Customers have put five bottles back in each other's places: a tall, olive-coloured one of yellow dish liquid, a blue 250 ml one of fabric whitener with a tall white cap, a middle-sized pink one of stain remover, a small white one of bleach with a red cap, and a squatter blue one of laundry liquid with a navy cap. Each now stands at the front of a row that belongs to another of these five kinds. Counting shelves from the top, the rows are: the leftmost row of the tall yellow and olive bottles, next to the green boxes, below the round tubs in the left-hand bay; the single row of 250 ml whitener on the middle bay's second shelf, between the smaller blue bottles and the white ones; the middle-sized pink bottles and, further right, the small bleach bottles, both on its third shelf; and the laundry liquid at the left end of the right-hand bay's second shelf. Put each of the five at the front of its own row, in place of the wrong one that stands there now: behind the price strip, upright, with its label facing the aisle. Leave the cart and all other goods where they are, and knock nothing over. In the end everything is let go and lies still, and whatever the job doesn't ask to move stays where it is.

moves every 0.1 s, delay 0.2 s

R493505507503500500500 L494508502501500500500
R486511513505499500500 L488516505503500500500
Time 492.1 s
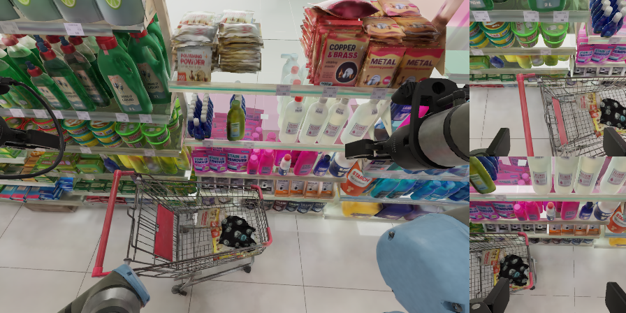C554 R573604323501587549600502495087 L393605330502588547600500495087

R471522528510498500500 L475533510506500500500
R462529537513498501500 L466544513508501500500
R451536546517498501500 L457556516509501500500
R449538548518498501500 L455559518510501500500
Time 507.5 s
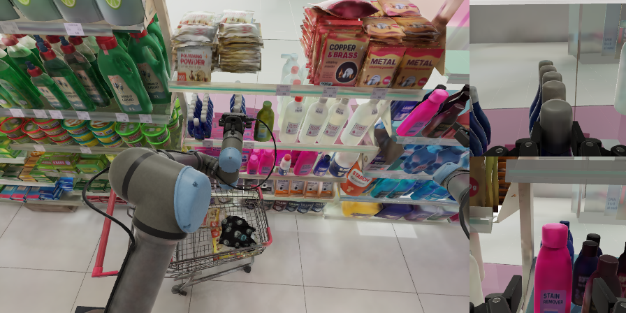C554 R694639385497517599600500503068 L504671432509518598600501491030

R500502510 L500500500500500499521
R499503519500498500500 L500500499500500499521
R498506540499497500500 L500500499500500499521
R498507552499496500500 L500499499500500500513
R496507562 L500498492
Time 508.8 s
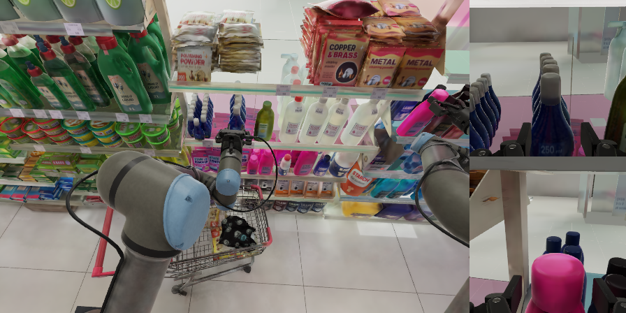C554 R693641423493518598600500507067 L503670405509518598600500491051

R501501500500500501460 L547475473503500499500
R501501500500500501460 L557469483503501499500
R500501500500500500460 L557469485503501499500
R499495500500500500460 L545476491
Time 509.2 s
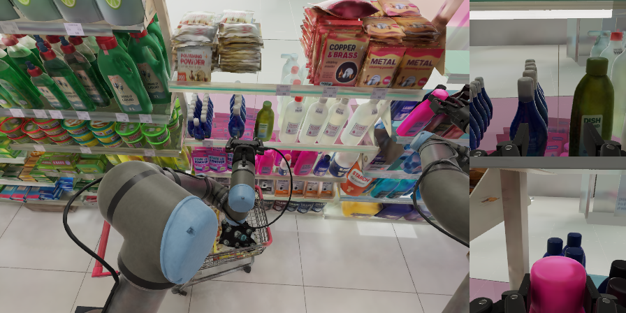C554 R693641423492517598600500508047 L518662393509515598600500491056

R500488500 L533483493
R500482500 L514495497
R500476500 L507498498
R499481500
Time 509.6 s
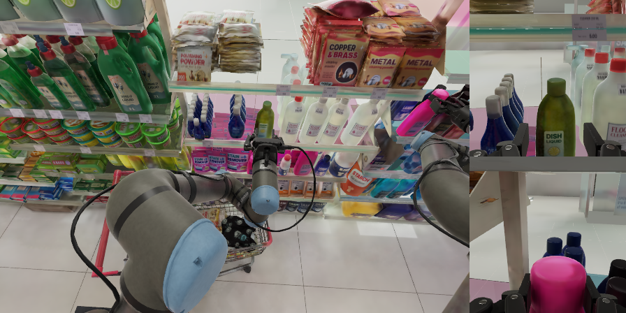C554 R693640423492518598600501508047 L531655390510513599599500490056

R499488500
R499494500
R499494500
R499494500
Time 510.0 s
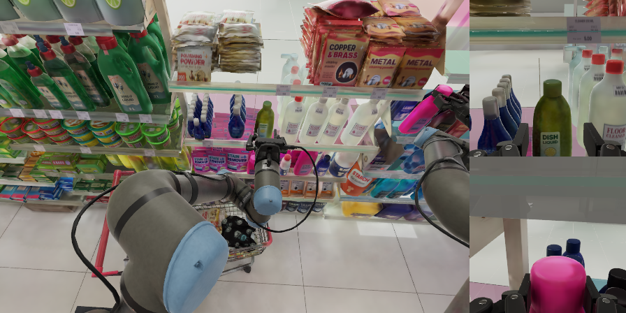C554 R693637423492518598600501508047 L531655390510513599599500490056

R500495500
R500497500
hold
hold
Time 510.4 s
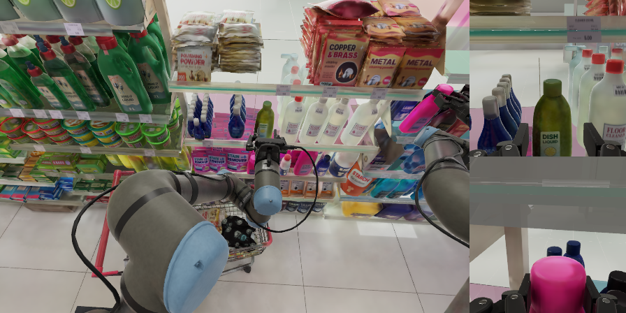C554 R693635423492517598600500508047 L531655390510513599599500490056

hold
L501501510502500500500
L501502519503500500500
L503503540506499500500
L503504552508499500500
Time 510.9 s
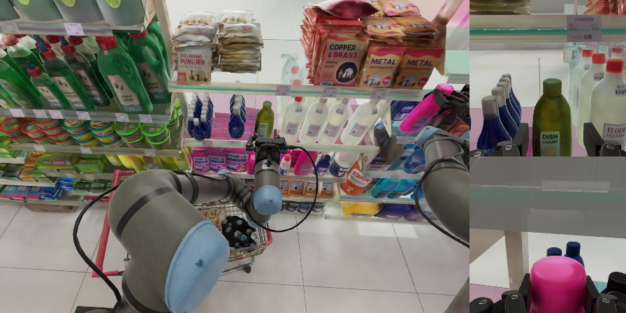C554 R693635423492517598600500508047 L531656393510512599599500490056

L504505561507499500500
L503504559505500500500
L503501553
L502500547
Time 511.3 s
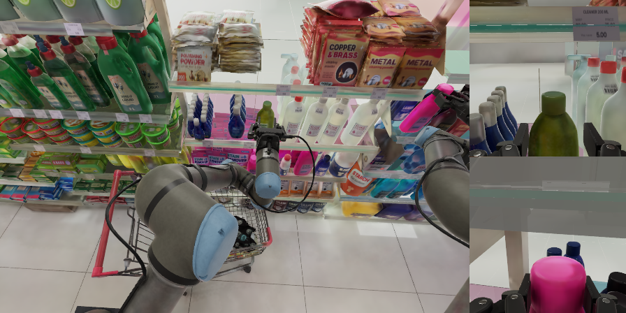C554 R693635423492517598600500508047 L534657415509503600600500491056

L501499534
L501499525
L500499512500500500460
L500499506500500500460
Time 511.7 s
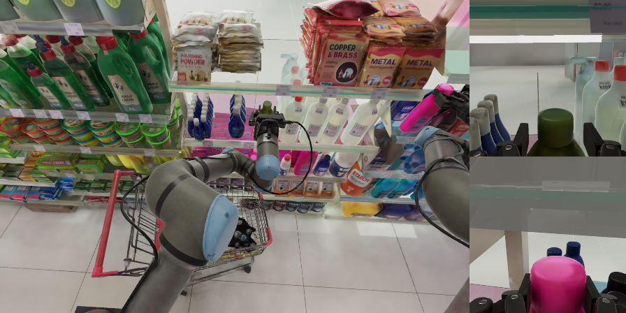C554 R692635423492517598600500508047 L535657426509503600600500491056

L500500501500500500460
L500499501500500500463
L500499501500500500464
L500499501500500500464
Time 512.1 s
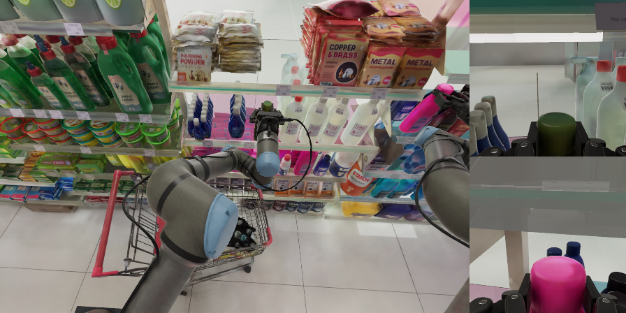C554 R692635423492517598600500508047 L535658428509503600600500491036

L500492501500500500464
L499484500
L499478500
L500476500
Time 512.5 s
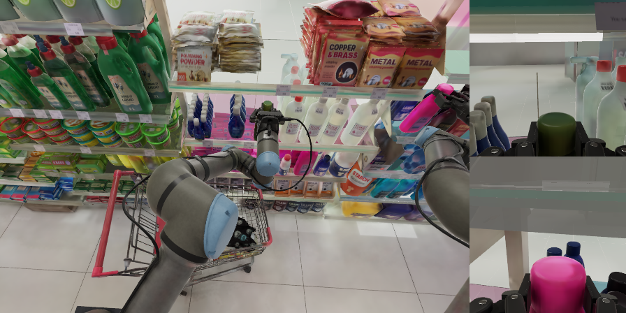C554 R692635423492517598600500508047 L535656428509504599600501491036

L500484500
L500490500
L500495499
L500496500
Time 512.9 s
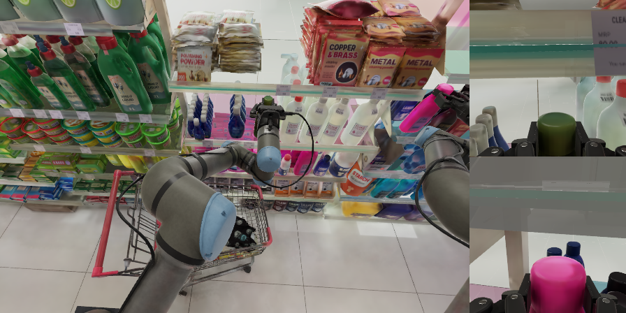C554 R692635423492517598600500508047 L535651428509504599600501491036

L500496500
L500496500
L500496500
L500497500
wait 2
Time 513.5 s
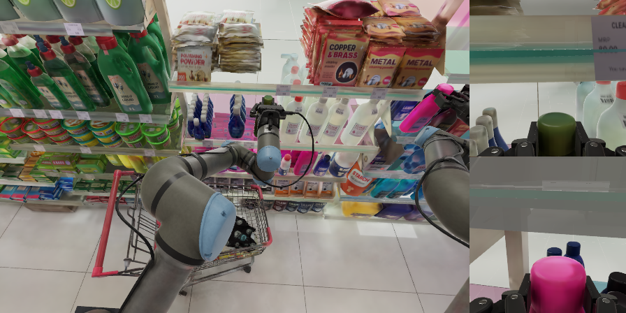C554 R692635423492517598600500508047 L535650428509503600600500491036

hold
R500500492 L500500491
R500500483 L500500483
R500500466 L500500465
R500500456 L500500454
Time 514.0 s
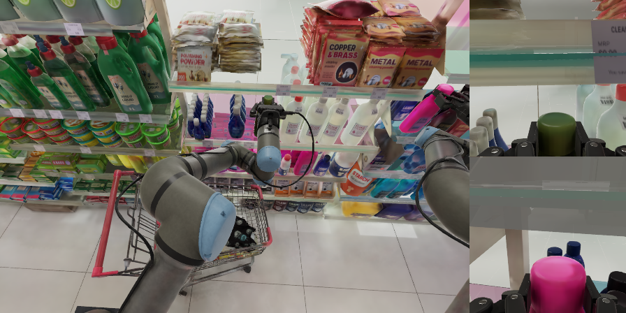C554 R692636421492517598600500508047 L535650425509503600600500491035

R499500441 L498501440
R499500433 L496501436
R489501440 L484501446
R480502453 L473501460
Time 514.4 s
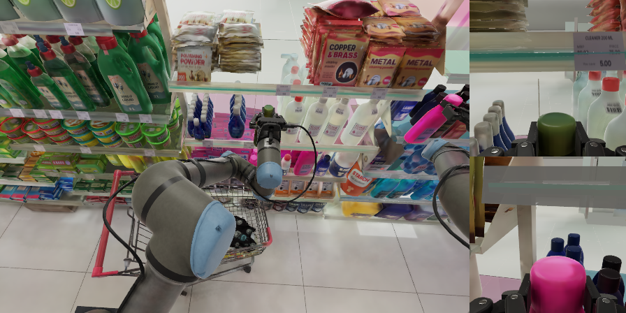C554 R691636401492517598600500508047 L533650406509503600600500491035

R459504474 L451501480
R447505484500501500490 L437501491501500500490
R431507496 L422501500
R425508499500502500490 L420502500
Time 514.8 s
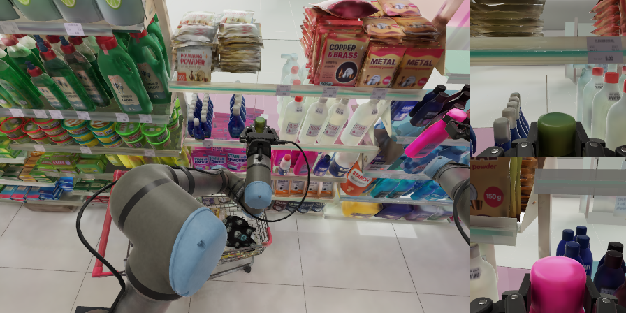C554 R678637389493517598600500508047 L518650397509503600600500491035

R421509501 L418502501501500500490
R421508501 L418501501
R422508501500501500490 L418501501
R420509501 L418501501
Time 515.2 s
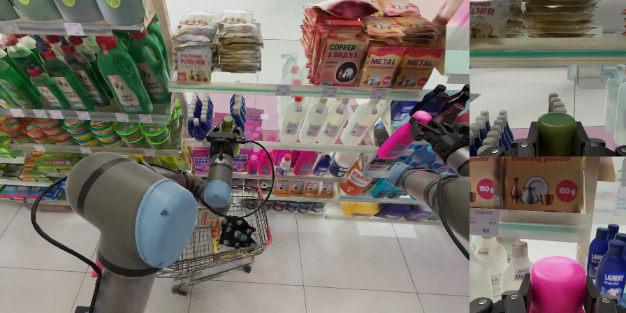C554 R651639390494517598600500506047 L489650398510501600600500490035

R420509501500502500490 L418501501501500500490
R421509501 L419501501
R421508501500502500490 L418502501
R421509501 L418502501501500500490
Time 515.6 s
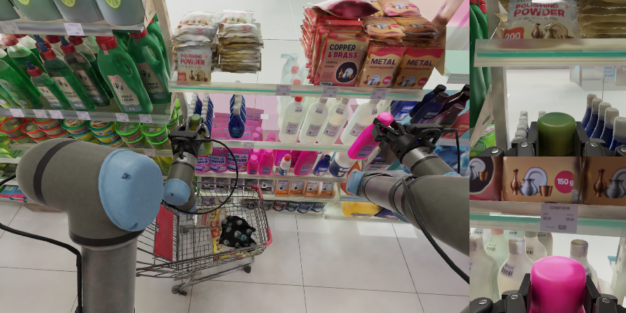C554 R621642392496517598600500504047 L459650400510500600600500490035

R421509501 L418502501
R421509501500501500490 L418501501
R421509501500502500490 L419502501
R421509501 L419501500501500501490
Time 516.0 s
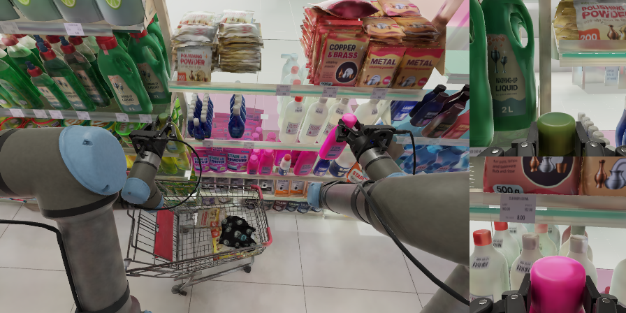C554 R589646393498517599600500502047 L425650402510499600600500490035

R420509501 L418502500
R420508501500501500490 L418502501
R421509501 L418503502500500499490
R422511501499502500490 L418503501
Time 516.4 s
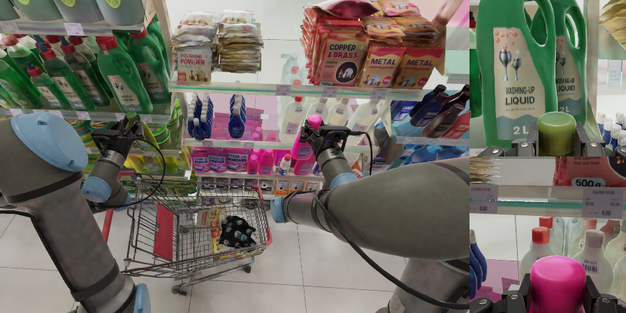C554 R564648395499517599600500501047 L399650403510497599600501490035

R432511507 L418504501501500499490
R441509513 L418503501
R463508530 L418506502
R475507541 L418508501500499500490
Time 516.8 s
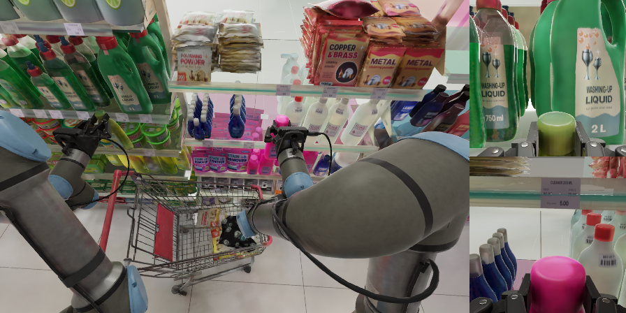C554 R538651398500517599600500499047 L370650405510496599600501490035

R491506555 L420518501501500500490
R496506559 L422525501
R501505555 L429540502501500499490
R500505546 L434548502
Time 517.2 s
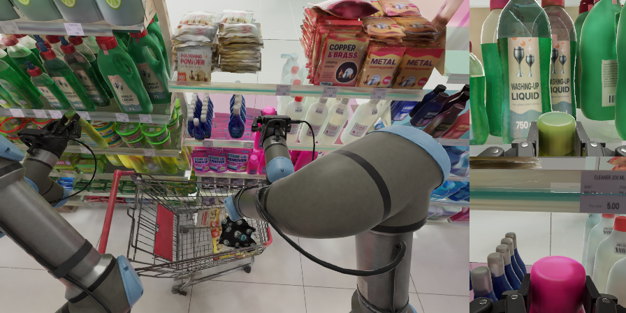C554 R533652418500517599600501500047 L337656407510494599600501490035

R500504532 L447563502
R501503524 L456569502501500499490
R501508512 L472579502
R500513506 L479581501
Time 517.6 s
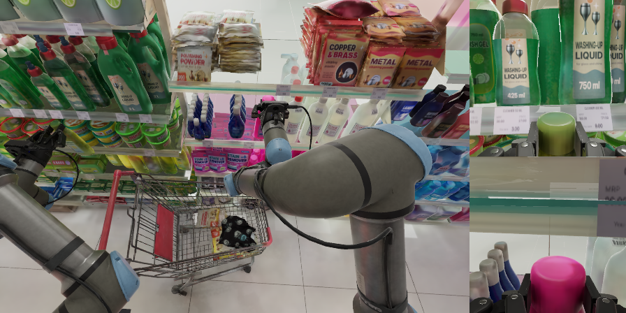C554 R533652429500517599600501500047 L320674409509493599600501491035

R500518501 L491584501
R500518501 L495584501501500499490
R500517500 L500585502
R500516500 L501585502
